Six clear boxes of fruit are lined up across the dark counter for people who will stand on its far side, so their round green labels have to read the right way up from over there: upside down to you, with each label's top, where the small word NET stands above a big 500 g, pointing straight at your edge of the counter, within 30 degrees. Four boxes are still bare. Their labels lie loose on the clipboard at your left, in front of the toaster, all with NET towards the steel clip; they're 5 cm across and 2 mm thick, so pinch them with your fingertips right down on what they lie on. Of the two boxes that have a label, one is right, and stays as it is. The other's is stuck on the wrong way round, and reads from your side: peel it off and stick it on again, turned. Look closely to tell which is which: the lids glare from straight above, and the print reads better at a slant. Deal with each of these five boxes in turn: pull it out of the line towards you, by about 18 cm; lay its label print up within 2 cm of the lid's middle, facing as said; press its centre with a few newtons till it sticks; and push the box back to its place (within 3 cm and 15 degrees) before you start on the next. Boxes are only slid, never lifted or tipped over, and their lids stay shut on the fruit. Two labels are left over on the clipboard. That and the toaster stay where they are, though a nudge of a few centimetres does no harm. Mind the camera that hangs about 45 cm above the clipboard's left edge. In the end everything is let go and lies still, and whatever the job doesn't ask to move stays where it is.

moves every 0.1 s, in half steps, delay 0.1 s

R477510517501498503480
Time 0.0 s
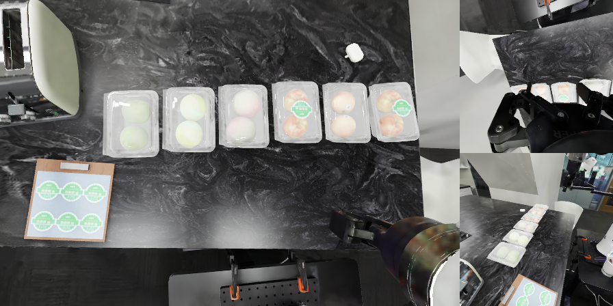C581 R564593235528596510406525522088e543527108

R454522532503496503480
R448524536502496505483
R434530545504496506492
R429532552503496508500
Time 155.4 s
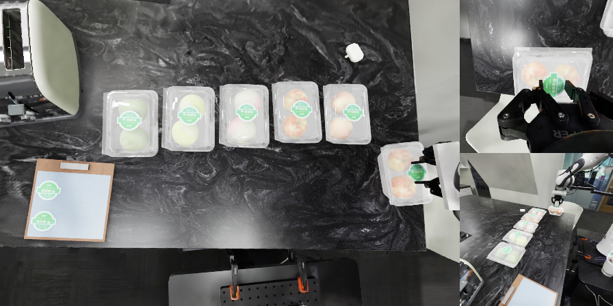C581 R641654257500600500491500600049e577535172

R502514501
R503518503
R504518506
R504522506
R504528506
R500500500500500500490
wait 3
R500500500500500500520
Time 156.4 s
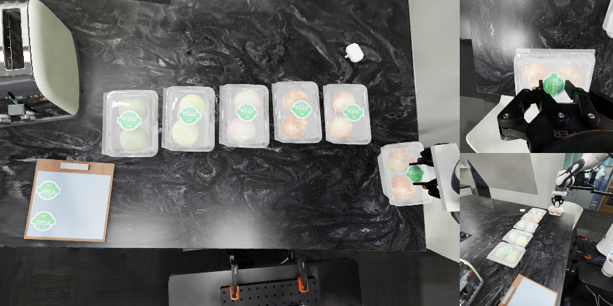C581 R641655256499600499490501600049e577535172

R500500500500500500520
R500500500500500500520
R500500500500500500513
R500500500500500500505
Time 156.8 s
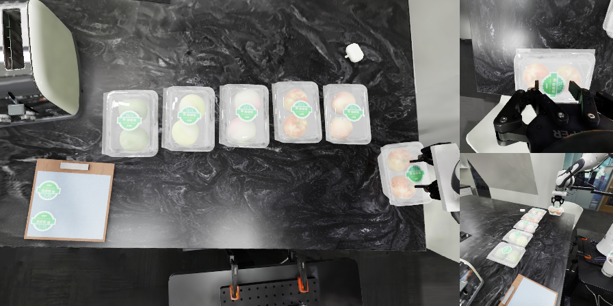C581 R641655256499600499491501600066e577535172

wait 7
R503484497500494500500
R507466494498488499500
R513466488497474497500
R519470484495460496500
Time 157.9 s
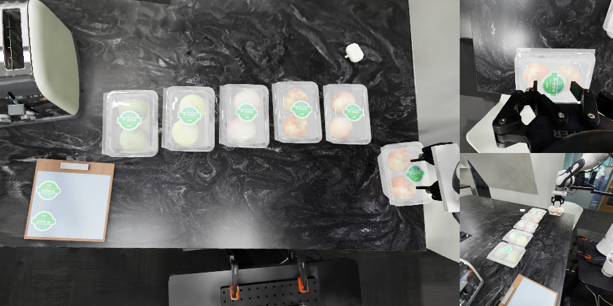C581 R641654256500600499488501599068e577534172

R522480481493452497500
R525490480493448497500
R527494478490446498500
R527494478490446498500
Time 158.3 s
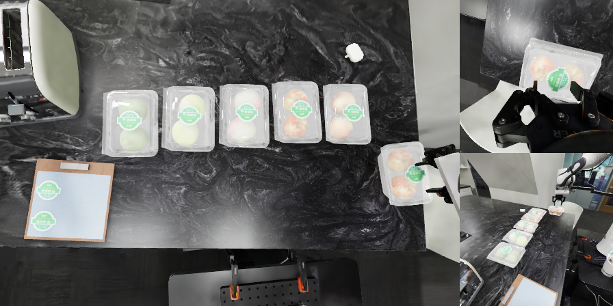C581 R644651253504600496467505594068e576534170

R529494479490446498500
R529494481492446499500
R525504486493458502500
R518514492495472502500
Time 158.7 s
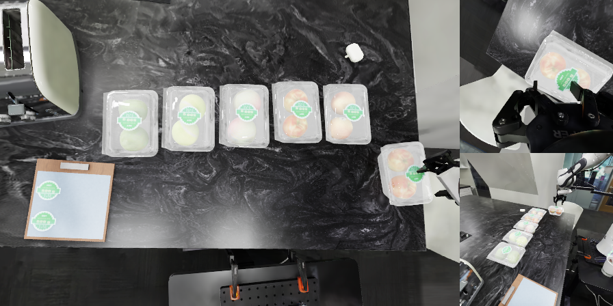C581 R647651250507599492445510583068e577534170

R512520496497482503500
R509524499499488502500
R508526501499492502500
R507526503501494503500
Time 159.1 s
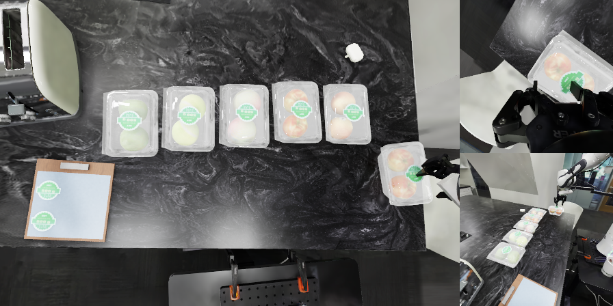C581 R648653249508599490439512578068e578534170

R509528505502494501500
R511524506504494501500
R511522506504494501500
R511522506504494501500
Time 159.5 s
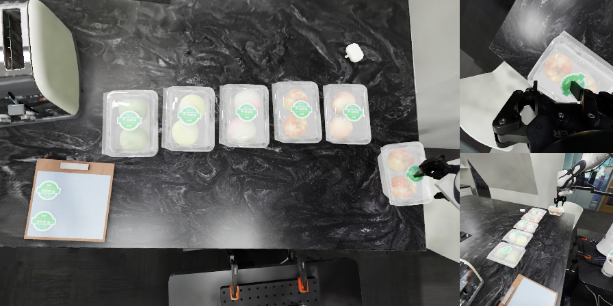C581 R648654248507599490439513578068e578535171

R511522506504494501500
R511522506504494501500
R511522506504494501500
R509522505
R509522505
R509522505
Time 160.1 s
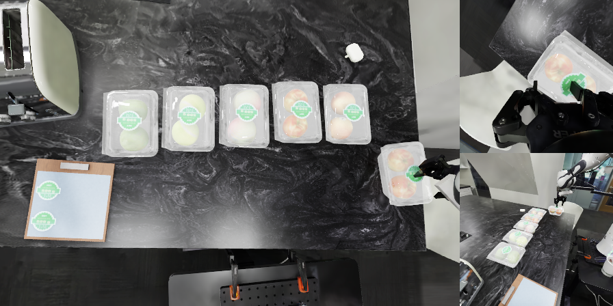C581 R648654249507599490438512577068e578534171

R509522505
R509522505
R504494500
R500468494502496501500
R502470473500480504500
R501474453497464507500
R495480434496452509500
R486486424496446511500
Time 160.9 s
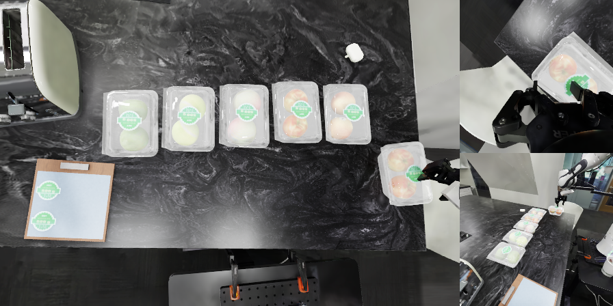C581 R650653245508599490430512570068e578534169

R480488424495444513500
R474488428497442514500
R473488430498442512500
R472490432499444513500
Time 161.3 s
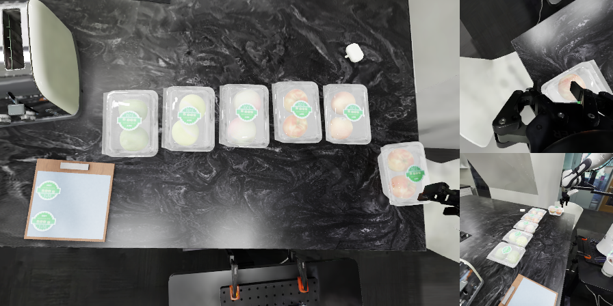C581 R650653234505599487413511547068e576531164

R473506447501444513500
R478524462501444513500
R480540484503444514500
R485552501503444514500
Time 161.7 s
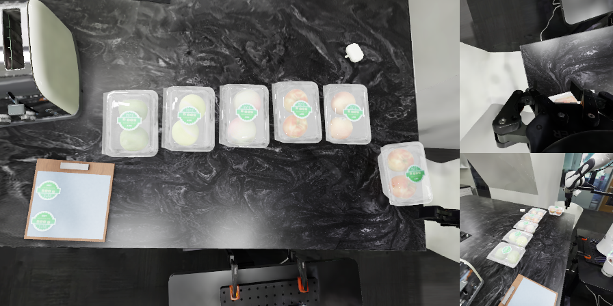C581 R648656225503599485402506520068e575529161

R488554532504450512500
R491556558502456511500
R493540585503470508500
R499522604504482506500
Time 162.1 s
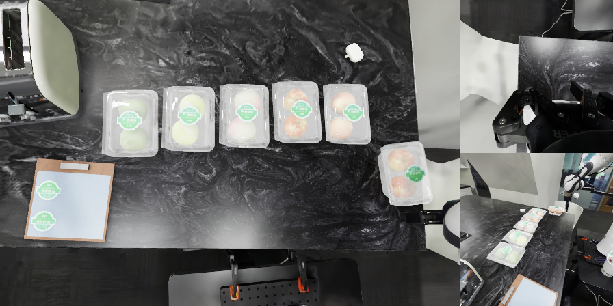C581 R644663227501599485400500497068e577531164

R502508614504488501500
R501502616502492501500
R498498617
R496498618
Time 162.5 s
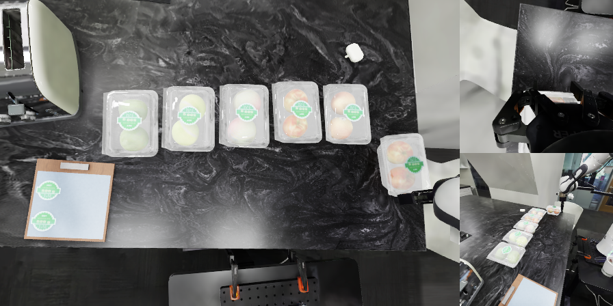C581 R643666241501599487401500489068e581535170

R496500618
R496500618
R496502612
R496502612
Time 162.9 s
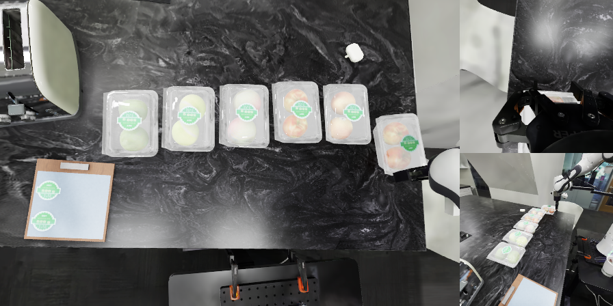C581 R641665255501599486401500488068e583541177

R495502614499500502500
R496500616
R496500618
R498500589
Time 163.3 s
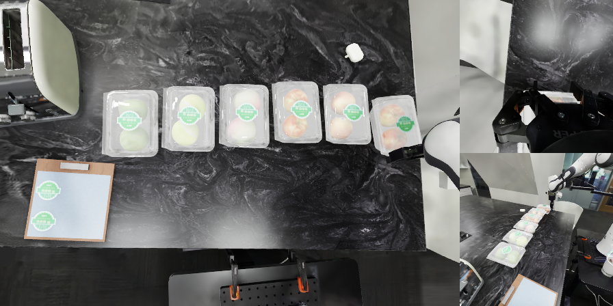C581 R639665269501599486401500487068e585547184

R503502561
R506472528
R509440504
R506398489506502502500
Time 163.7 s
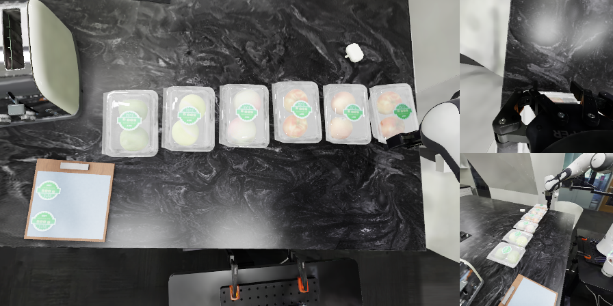C581 R639665276501599486401499487068e586551188

R505364476510502502500
R499344463515502506500
R489338455518502509500
R482354452518500509500
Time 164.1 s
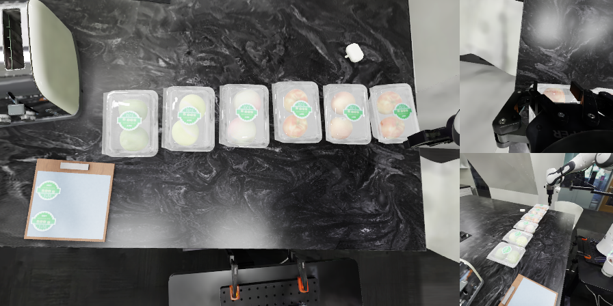C581 R643649275503600491401502489068e583545183

R477374455518500509500
R472420466514498508500
R472456477510498508500
R473484487505498508500
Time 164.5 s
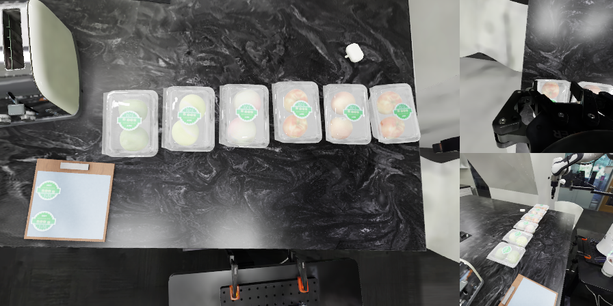C581 R644631270502600498400502490068e579536174

R476494495503496508500
R481496499503496508500
R484492503506498507500
R489490500505498504500
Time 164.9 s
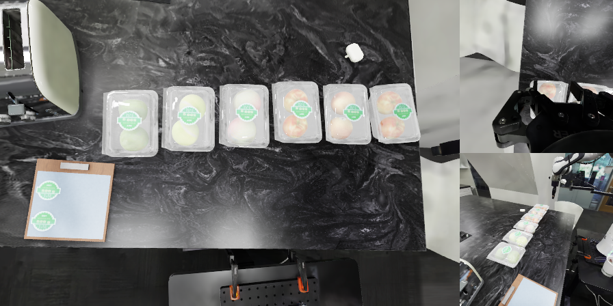C581 R642631269501600498401500490068e577535172

R494490500
R496492499
R498496499
hold
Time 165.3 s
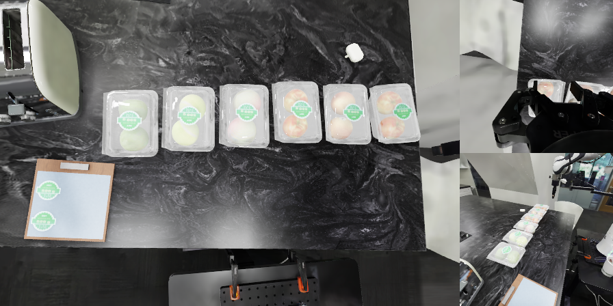C581 R640630269499600500401499489068e577534171

hold
R501502503
R503502503
R503502503
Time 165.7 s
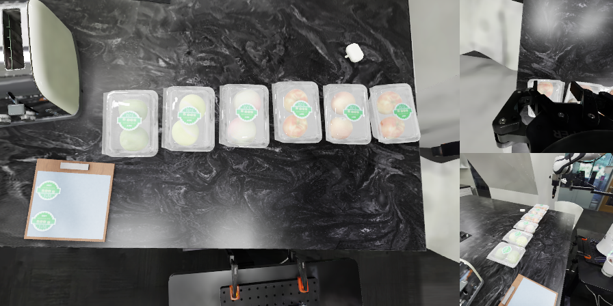C581 R640630269499600500401499489068e577534171

hold
hold
hold
hold
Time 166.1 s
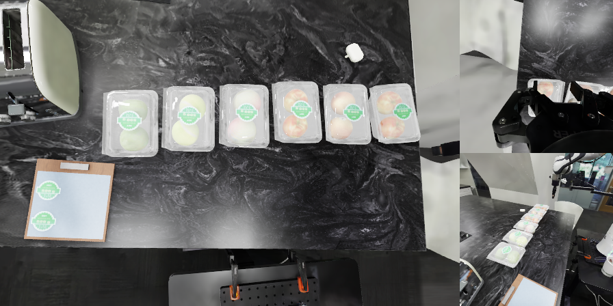C581 R640630269499600500401499489068e577534171

hold
hold
hold
hold
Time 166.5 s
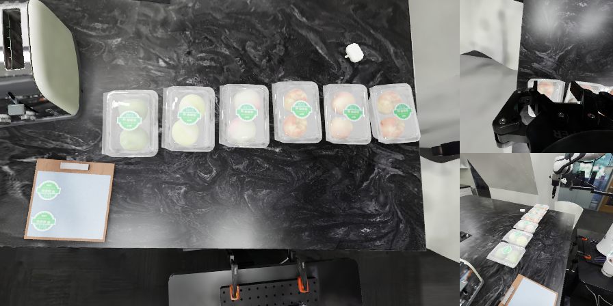C581 R640630269499600500401499489068e577534171

hold
hold
hold
hold
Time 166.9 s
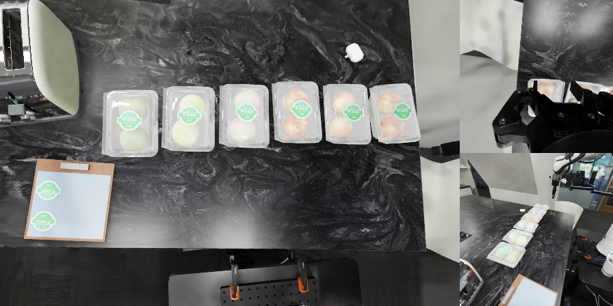C581 R640630269499600500401499489068e577534171

done
